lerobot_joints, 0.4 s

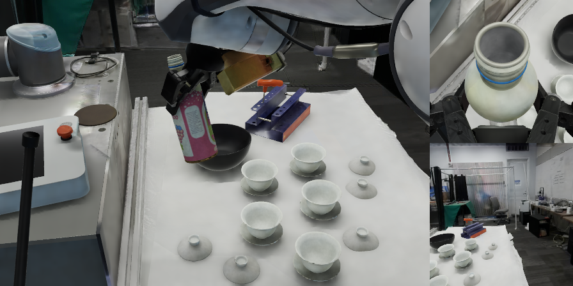R joints 17 -11 11 -128 21 139 -36, 503 311 321, 25 38 -89, 78 -63 -5, 66. Camera -253 203 732, 83 6 -55, 5 -100 -4
{"j1.pos": 16.9, "j2.pos": -10.6, "j3.pos": 11.2, "j4.pos": -127.6, "j5.pos": 21.2, "j6.pos": 139.5, "j7.pos": -35.9, "grip.pos": 78}

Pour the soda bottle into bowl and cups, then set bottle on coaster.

{"j1.pos": 17.9, "j2.pos": 1.1, "j3.pos": 14.7, "j4.pos": -114.1, "j5.pos": 12.1, "j6.pos": 143.9, "j7.pos": -24.3, "grip.pos": 31}
